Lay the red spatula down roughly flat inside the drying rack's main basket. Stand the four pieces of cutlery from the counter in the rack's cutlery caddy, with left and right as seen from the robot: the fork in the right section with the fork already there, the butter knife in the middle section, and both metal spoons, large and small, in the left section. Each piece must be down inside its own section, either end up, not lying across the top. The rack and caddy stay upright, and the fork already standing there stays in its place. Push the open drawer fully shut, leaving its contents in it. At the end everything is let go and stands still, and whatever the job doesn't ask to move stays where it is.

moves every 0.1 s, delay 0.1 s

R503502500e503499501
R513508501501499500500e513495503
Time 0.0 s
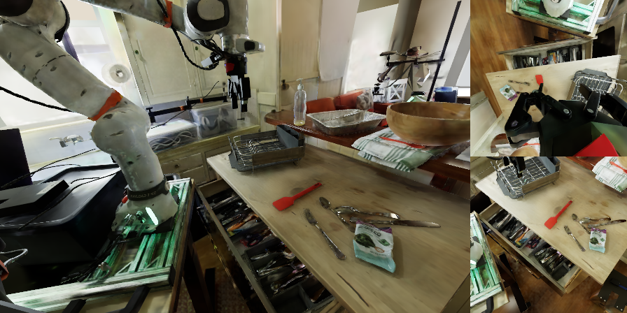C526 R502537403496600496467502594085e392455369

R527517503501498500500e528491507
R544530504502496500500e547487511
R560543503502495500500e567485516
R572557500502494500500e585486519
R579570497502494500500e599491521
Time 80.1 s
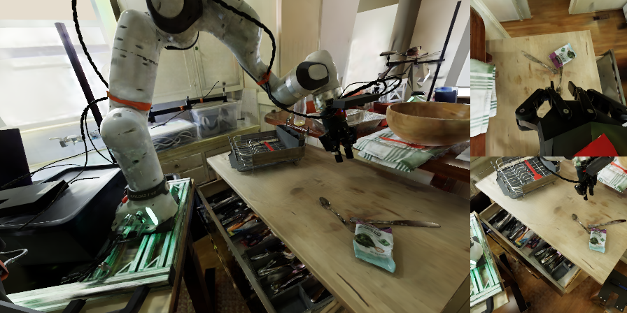C526 R584579374516590459406501466038e467468390

R483499498502505502500
R486498505502503501500
R487497505
R487497504
R488497504
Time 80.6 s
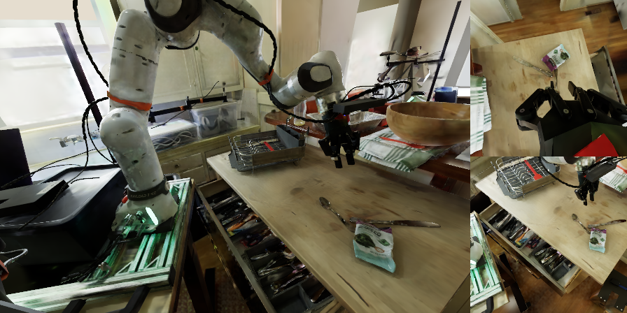C526 R581580370512590459404501473038e467468389

R491497503
R494498502
R497499500
hold
hold
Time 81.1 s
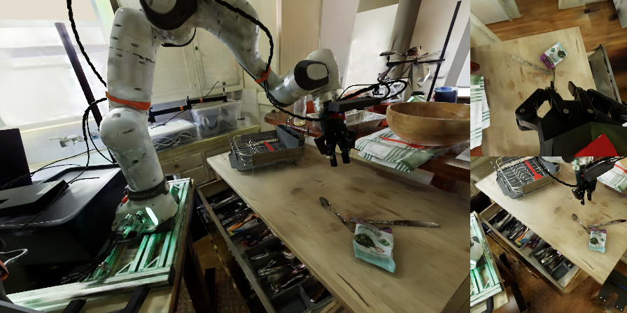C526 R578579371511591460403500474038e465467388

R502501499
R503501499
R503501499
R503501499
R503501499
R503501499
R503501499
R503501499
R503501499
R503501499
R503501499
R503501499
R503500500
R503500500
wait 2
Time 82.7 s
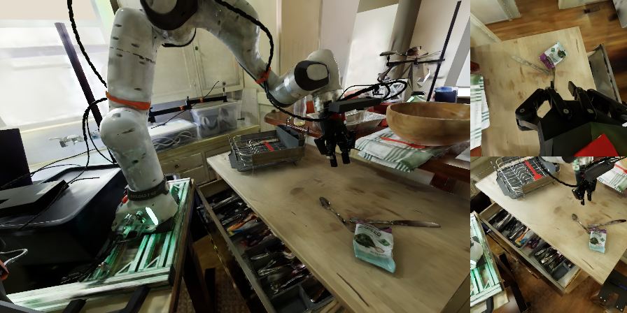C526 R579579371511591459403500474038e465467388

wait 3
R499508499
R499516499
R500526499
R500533500
R500537500
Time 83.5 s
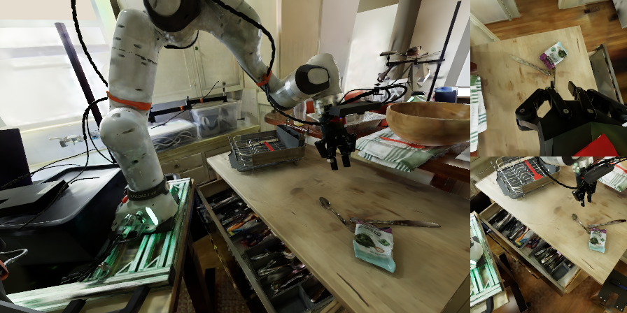C526 R579583370511591459403500474038e467468389

R499538500500499500500
R499537500
R498536500
R499536501
R499535501
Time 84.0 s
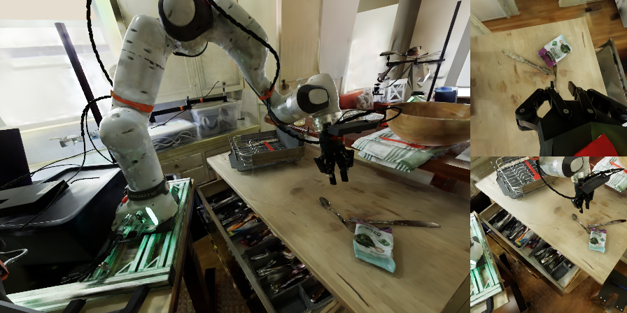C526 R579597370510590459404499473038e473474391

R499535501
R500535501
R500535501
R501535501
R502536502
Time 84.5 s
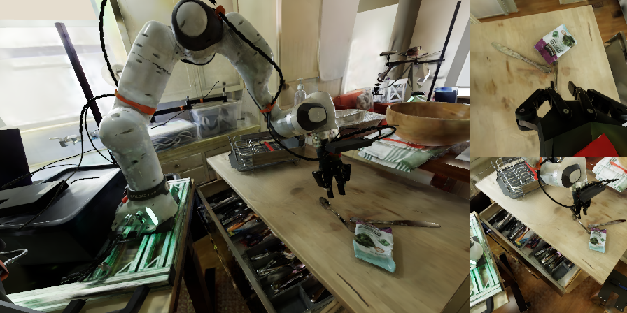C526 R579610369510590458404499473038e478480393

R503536502
R504533502
R504530503
R504523503
R504517503
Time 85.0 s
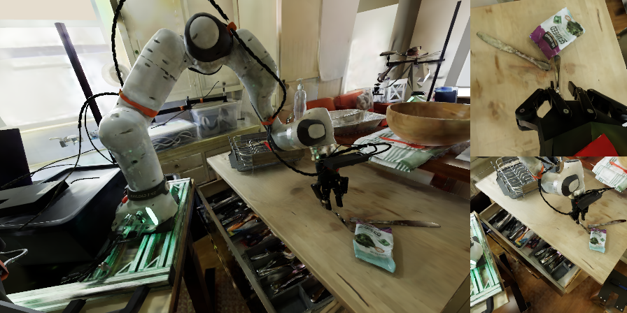C526 R578623368510590458404499473038e483487395

R503511503
R503507504
R502506504
R502506504
R501507504
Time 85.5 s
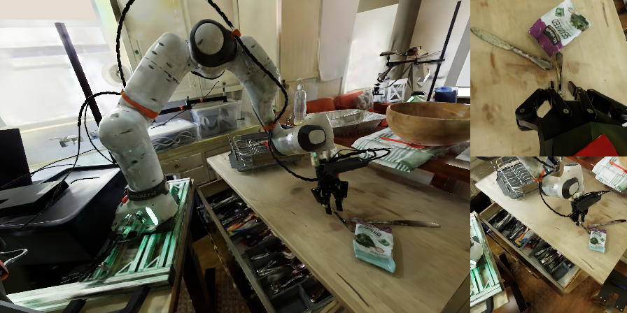C526 R579627368511590458404499473038e485490395

R501507503
R501506503502499499492
R501504503502499499492
R500504503501499500493
R498505503
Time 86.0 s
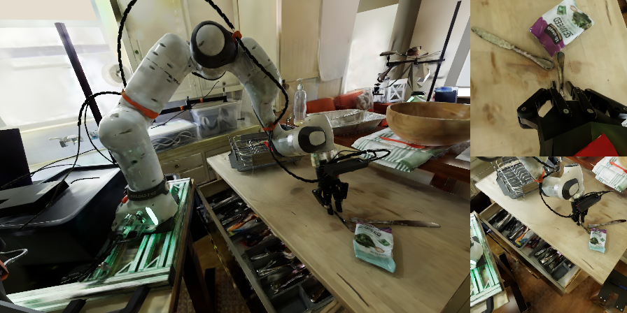C526 R580628369511590458404500473030e485491395

R498504503
R498504503
R498504503
R498504503
R498504503
R498504503
R498504503501499500488
R498504503501499500488
R498505503501499500490
R497502503
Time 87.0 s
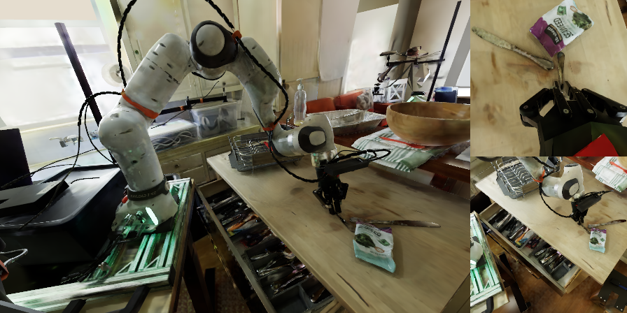C526 R580627369512590459404500473018e485491395

R497502503
R497502503
R496502503
R496502503
R496502503
R496502503
R496502503501499500489
R496502503501499500489
R496501503501499500483
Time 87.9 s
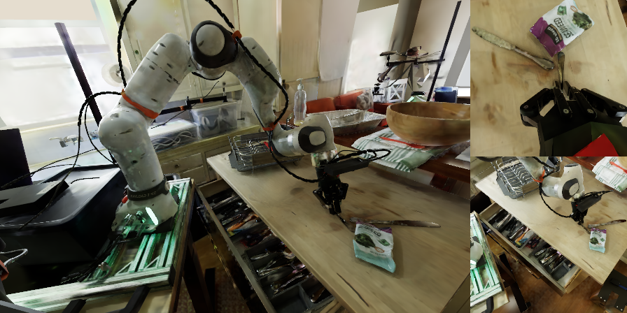C526 R580627369512590459404500473012e485491395

R495498502501500501492
R495497501501500501493
R495497501501500501493
R495495501
R495494501
R492492505
R490489508
R486486511
R483482513
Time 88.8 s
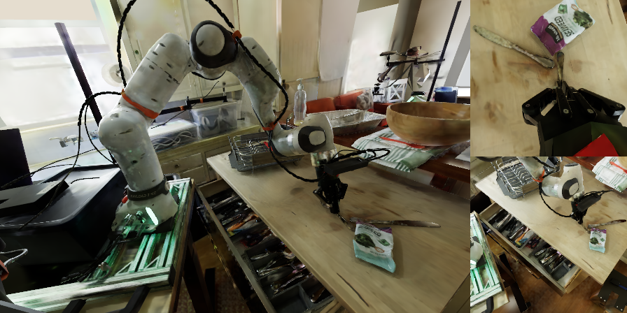C526 R580627370512591459404500472008e485490395

R484461510
R487441506
R478426513
R466419520
R465437517
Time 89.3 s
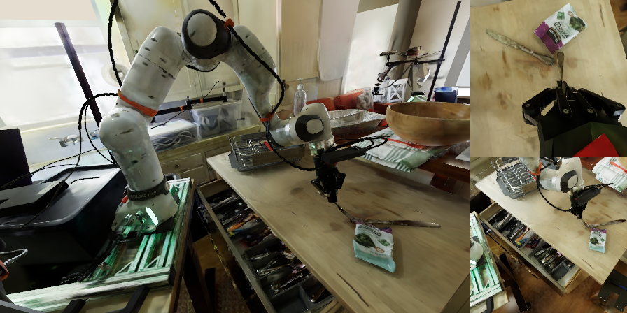C526 R579619374513591461404502473008e481485395

R458440520
R454440521
R451435523497501501493
R449429527
R459444517
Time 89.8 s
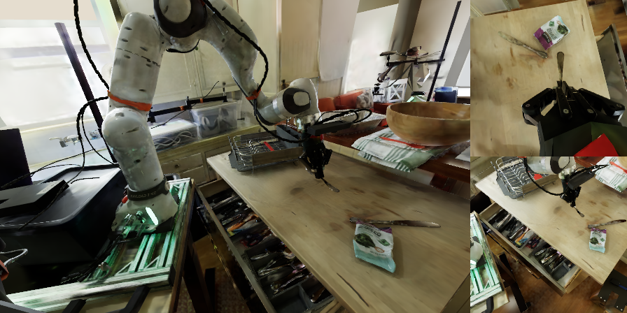C526 R570599385512591461404501471007e467470394

R458444516
R457443516
R454438520
R451432526
R460448517
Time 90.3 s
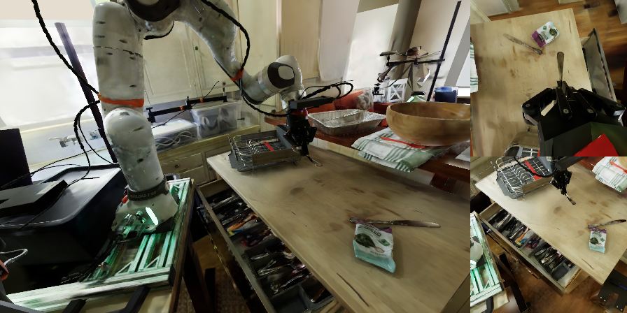C526 R557577396512591460404500471007e452459390

R471466506
R481483495
R486493490
R489496491
R491495491
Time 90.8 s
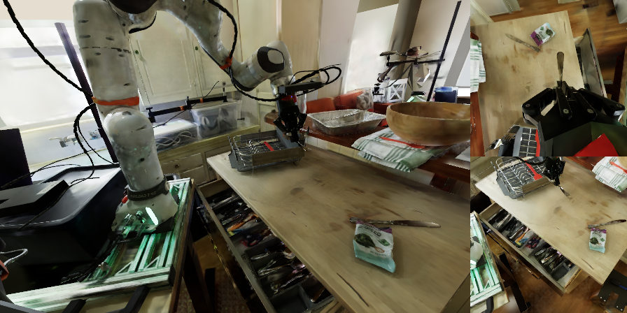C526 R551568401512591461404500471007e443455386

R492494493
R494494496
R496495498
R498497500
hold
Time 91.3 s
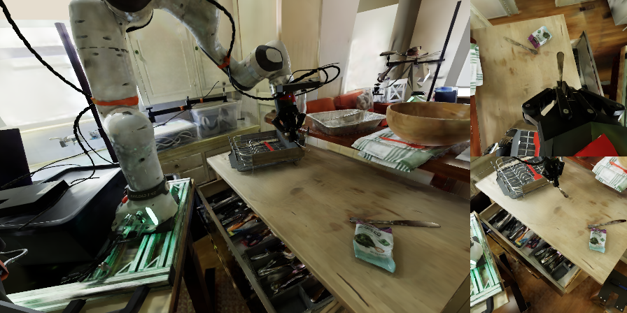C526 R549567399512591459404500473007e442454385

hold
R501502501
R502502500
R502501500
R502501500
R502501500
R502501501
R502501501
R502501501
R502501501
R502501501
R502500501
R502500501
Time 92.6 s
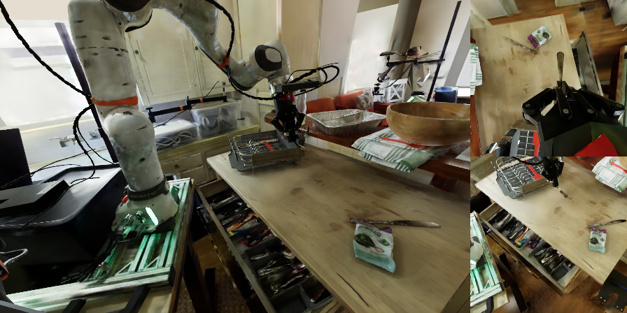C526 R548567399511591459404500473007e441454384

R503499501
R502499501
R502499501
hold
hold
hold
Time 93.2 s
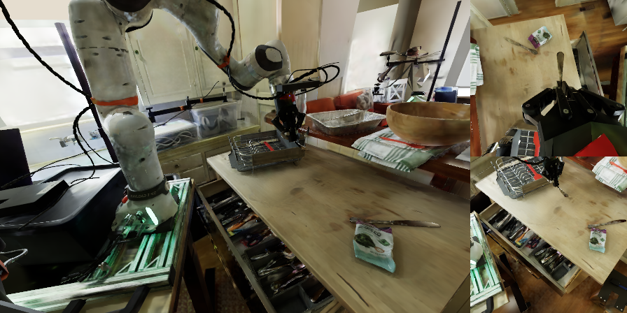C526 R549566399512590459404500473007e442455385

hold
R502502507502501499493e501500501
R507504526507502496493e504502505
R515508555515506492493e508504511
R522511589524510488493e514507518
R528511618531514486493e519511524
R532508639538519485493e524515529
R524506601529515490493e520513522
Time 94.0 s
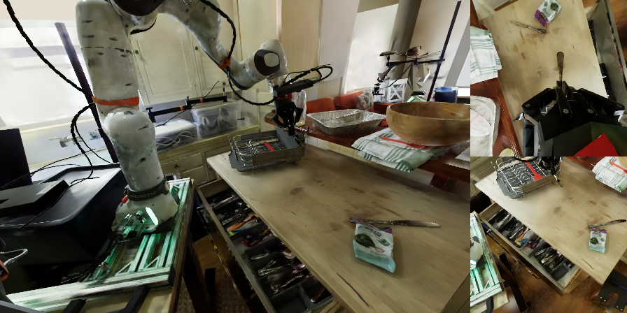C526 R555568427521596481403518484007e444456389

R526501604533519491493e522515523
R530493612539524491493e524518524
R532483629548530492493e527521527
R530477630551534495493e528525530
R529475617551536498493e528527529
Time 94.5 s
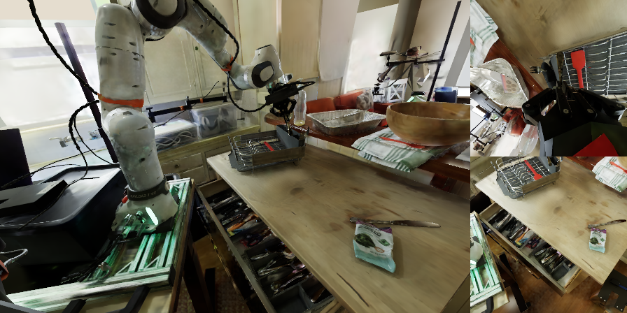C526 R561567468533593517406529519007e451461398

R529475595549537501493e527527527
R528477572545535503493e525526523
R526480550539532505493e522523518
R523484532531526505493e518519513
R519488517521519504493e513514508
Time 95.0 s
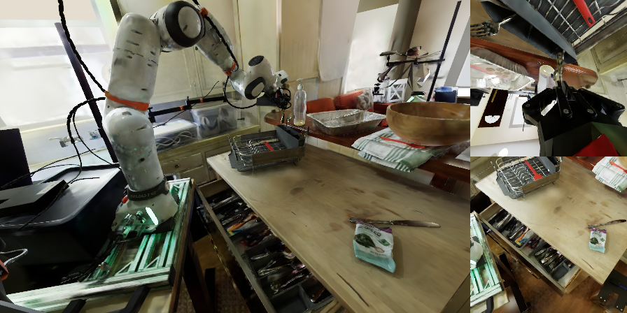C526 R568557508549570552428498570007e458470409

R515491506512512502493e509508503
R511494500507507501493
R508495497504503500493
R507496496
R506496496e502500499
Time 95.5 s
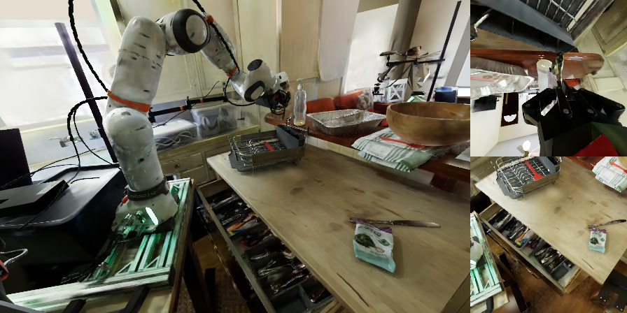C526 R571556512553565555438485577007e461473411

R505497496e501500500
R503498498
hold
hold
hold
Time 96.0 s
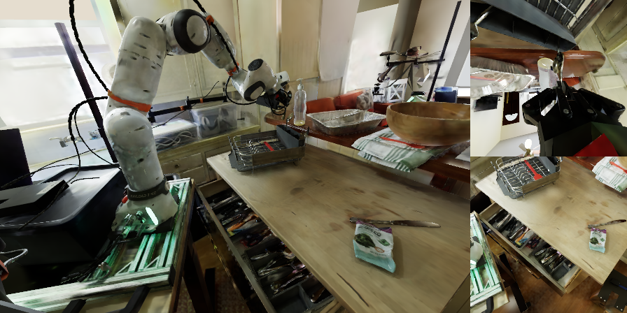C526 R572555512554564555439484577007e461473411

hold
hold
hold
hold
hold
